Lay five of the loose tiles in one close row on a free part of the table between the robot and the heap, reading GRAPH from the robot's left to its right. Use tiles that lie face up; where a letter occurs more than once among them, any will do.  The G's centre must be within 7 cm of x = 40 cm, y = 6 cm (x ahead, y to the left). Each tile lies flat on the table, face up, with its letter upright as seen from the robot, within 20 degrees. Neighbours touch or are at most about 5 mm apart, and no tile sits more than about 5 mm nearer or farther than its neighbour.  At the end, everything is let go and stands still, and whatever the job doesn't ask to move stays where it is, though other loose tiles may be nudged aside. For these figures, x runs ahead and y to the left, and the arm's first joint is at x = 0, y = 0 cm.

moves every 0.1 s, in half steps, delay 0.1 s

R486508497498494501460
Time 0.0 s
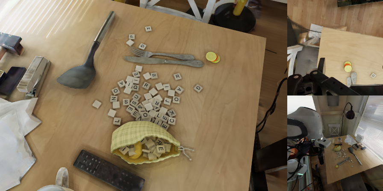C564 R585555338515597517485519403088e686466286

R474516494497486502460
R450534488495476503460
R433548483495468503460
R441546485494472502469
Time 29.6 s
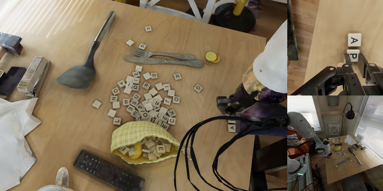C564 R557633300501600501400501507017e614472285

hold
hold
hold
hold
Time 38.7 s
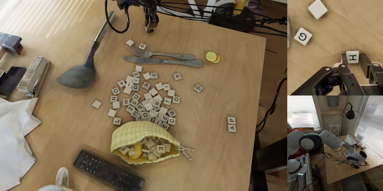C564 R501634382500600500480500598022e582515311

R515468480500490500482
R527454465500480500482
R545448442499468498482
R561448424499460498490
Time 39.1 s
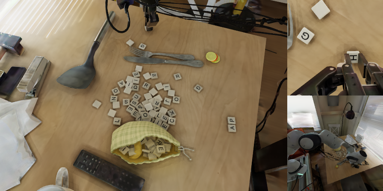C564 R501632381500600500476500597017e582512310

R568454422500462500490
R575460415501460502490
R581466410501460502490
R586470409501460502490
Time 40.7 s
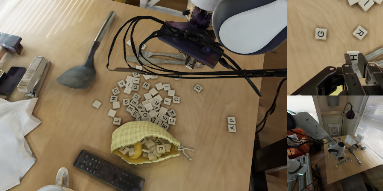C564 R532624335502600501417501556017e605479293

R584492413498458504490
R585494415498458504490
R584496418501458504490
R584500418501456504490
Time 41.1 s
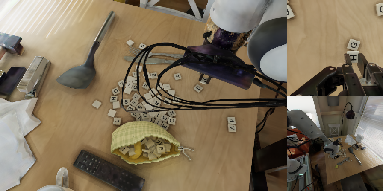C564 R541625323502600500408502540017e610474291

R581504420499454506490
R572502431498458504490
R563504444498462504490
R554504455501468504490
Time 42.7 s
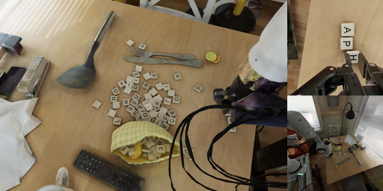C564 R555631303501600500400501508017e615471288

R517510507
R517516507
R516516506
R513512505
R512506506
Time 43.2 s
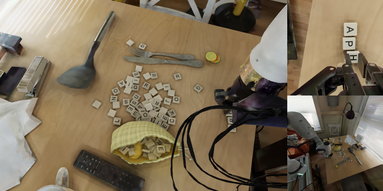C564 R556633304501600500400501508017e614472288

R509504506
R509502506
R509502506
R507500503
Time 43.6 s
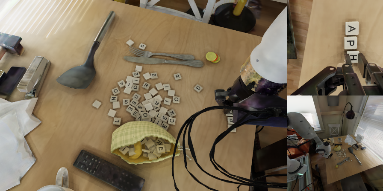C564 R556633304500600500400500507017e613472288

R506500501
hold
hold
hold
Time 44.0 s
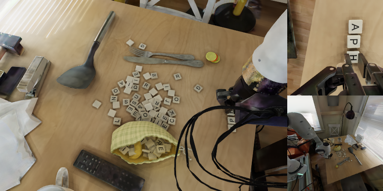C564 R557634305500600501400500507017e613472288

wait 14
R498498494
R498498489
R499498491
R500498493
R501500494
R501500494
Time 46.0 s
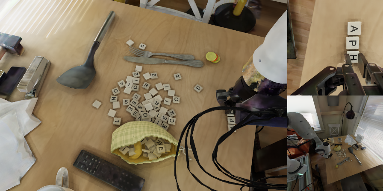C564 R557633304500600500400500507017e614472288

R501500494
R501500494
R502500496499500498514
R502500496499500498513
R502500499499502498513
R502500499499502498506
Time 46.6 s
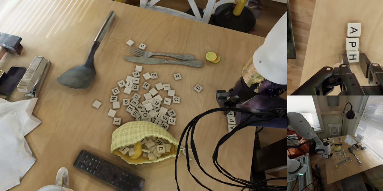C564 R557633304500600500400500506027e614472288

hold
hold
hold
hold
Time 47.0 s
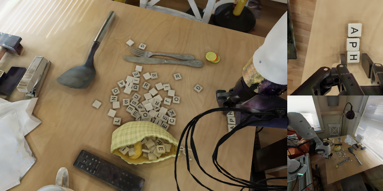C564 R557633303500600500400500507031e614472288

hold
hold
hold
R495490503500500500509
R495478506500500500509
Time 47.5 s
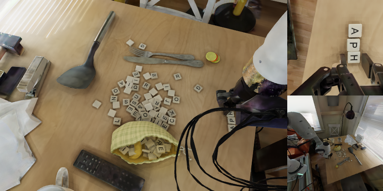C564 R557633303500600500400500507031e614472288

R486470512500490500507
R481466518501480502500
R474468523501466502500
R473472528503454501500
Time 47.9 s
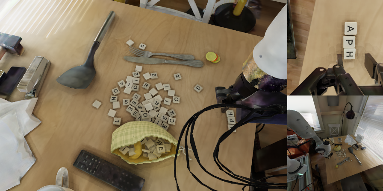C564 R555630304500600499400500504039e617470289

R471478532502446499500
R470484538502442499500
R470488540502442499500
R468490542502440499500
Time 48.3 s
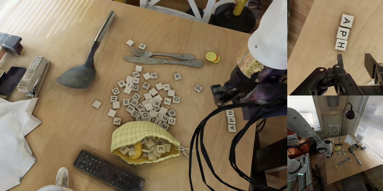C564 R552626306500600499402500481039e619469290

R467494537502440499500
R465496534502440499500
R465500534502440499500
R463504535502440499500
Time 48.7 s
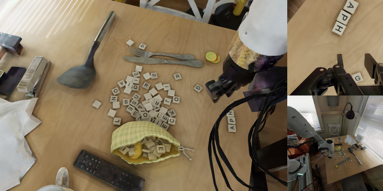C564 R547623311499600499412499452039e618469293

R462508536503440498500
R463514538503440498500
R460518537503438498500
R460522537503438498500
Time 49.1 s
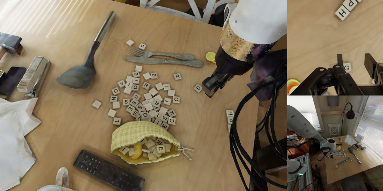C564 R543621314499600499426498433039e618470294

R460524537503440498500
R460526537503440498500
R460528537502440496500
R460530537502440496500
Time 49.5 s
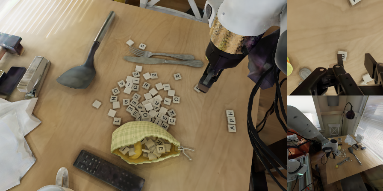C564 R538621318499600499446498416039e615471297

R460530537502440496500
R460532537503438498500
R459534536503438498500
R459536536503440498500
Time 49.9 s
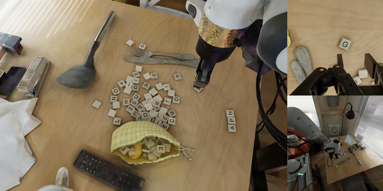C564 R534621322499600499471499404039e612473299

R461538534502440496500
R461540534501440497500
R459542533501440497500
R459546533502440499500
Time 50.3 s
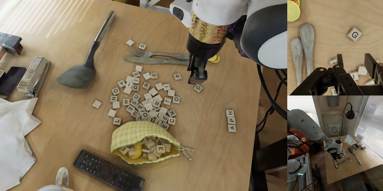C564 R529623326499600499498499400039e609476302

R463550531502446499500
R465550527501454497500
R471548522501466497500
R475546517501476497500
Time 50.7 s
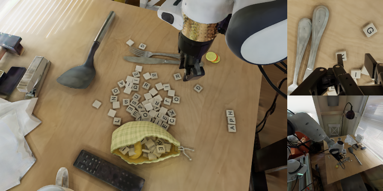C564 R525625330500600499520500402039e606479305

R480546514502484499500
R482546512502488499500
R484544511502490499500
R485544510500490500500
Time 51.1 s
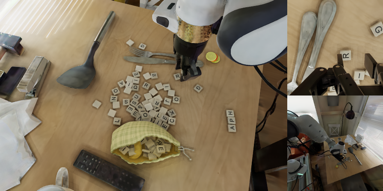C564 R524628331500600500525500403039e603481306

R485544510500492500500
R487540509500492500500
R488536508500492500500
R487532506501492502500
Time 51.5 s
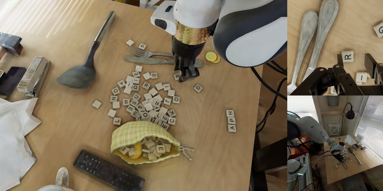C564 R523630332501600499525499403039e602483307

R489530505501492502500
R489528505501492502500
R489528505501492502500
R490526507501494502500
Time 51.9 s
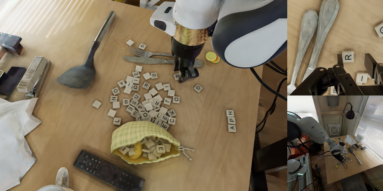C564 R523631331501600499526499404039e601483307

R492522506
R493514505
R496504501
R497496499
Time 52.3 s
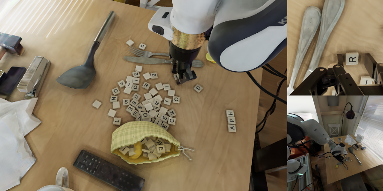C564 R522634332501600500528500404039e599486308

R499494498
R502496499
R504496499
R504496499
R504496499
R504496499
R504496499
R504496499
R504496499
R504496499
R504496499
R504496499
R504496499
R504496499
R504498499
R506498498
R506500498
R504500499
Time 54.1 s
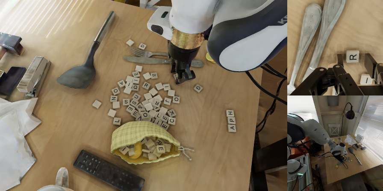C564 R521634332500600500529500404039e599486308

hold
hold
hold
hold
R500500500500500500461
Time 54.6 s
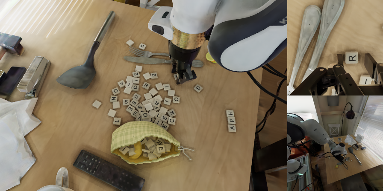C564 R522634332500600500529500404039e600485308

R500500500500500500461
R502490499500500500463
R502482496500500500474
R513468484500490500482
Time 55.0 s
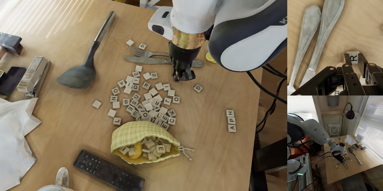C564 R522634332500600500529500404017e600485308

R523458470500480500482
R537454448499464498482
R546456432499452498490
R554462424499444498490
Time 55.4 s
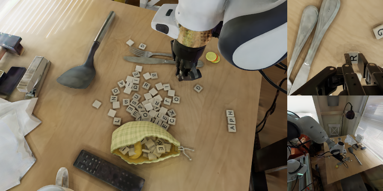C564 R524629329500600500538500407017e604481307

R558468421500440500490
R560476422500438500490
R557480424499438503490
R553486425499440503490
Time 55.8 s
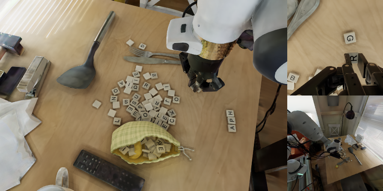C564 R533625317502600500562498422017e610476304

R551488426499440506490
R549492427499440506490
R549494427499438506490
R548496428499438506490
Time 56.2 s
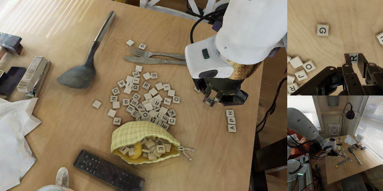C564 R541625306503600500582497443017e615472301

R545498428499438506490
R543504429500440507490
R540506431500442507490
R525504449499456506490
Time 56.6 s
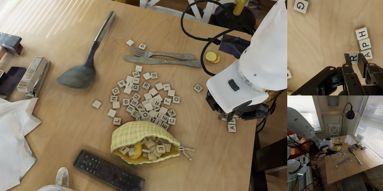C564 R550626295503600500595497469017e618470298

R520506455499464506490
R510508462499470506490
R508510463497474507490
R501506470497480507490
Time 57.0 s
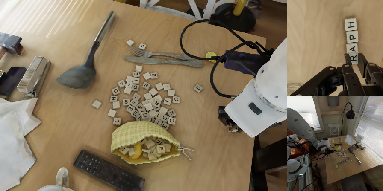C564 R555628289503600501599497486017e619469297

R496510473497486507490
R492512478499492506490
R491514480499494506490
R488514482499498506490
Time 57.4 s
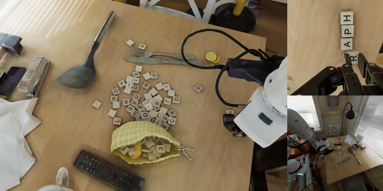C564 R557629287503600501600497493017e619469296

R485518486
R484520487
R482520488
R482516488
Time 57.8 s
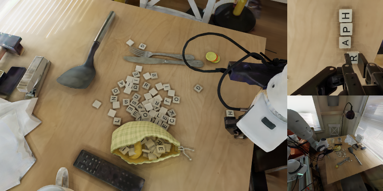C564 R558630286502600501600498494017e618470296

R480512489
R480510489
R479516490
R479522490
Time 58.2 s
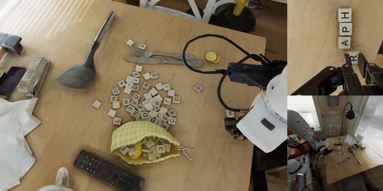C564 R558631286502600501600498494017e617470296

R483520493
R483516493
R481512494
R481508494
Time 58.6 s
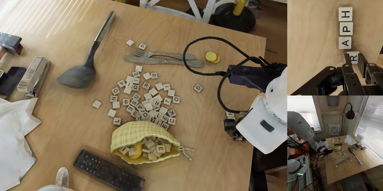C564 R558632285501600501600499493017e616471296

R479506495
R482506495
R488506496
R493504497
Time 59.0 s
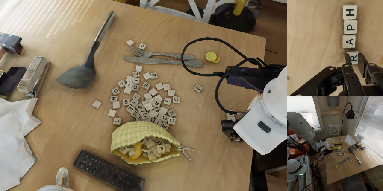C564 R556633285500600501600500493017e615472296

hold
hold
hold
hold
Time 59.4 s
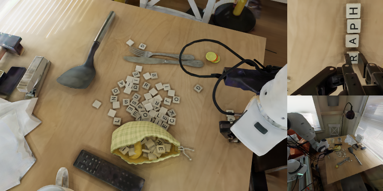C564 R556633285500600500600500493017e613472296

hold
R498498508
R497498514
R496498512
R497498509
R498498508
R499498506
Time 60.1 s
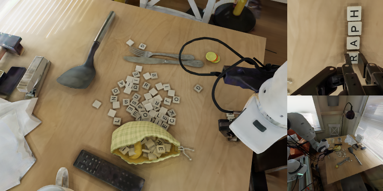C564 R555633285500600501600500492017e613472296

R500498507
R500498507
R501498504499498498514
R502498503499496498513
R502498499499498498513
R502498496499498498506
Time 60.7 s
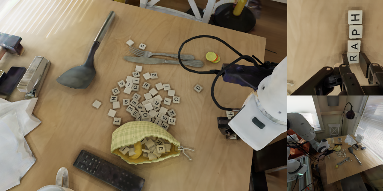C564 R555633287500600500600500493027e614472297

R501500494
R502500496
hold
hold
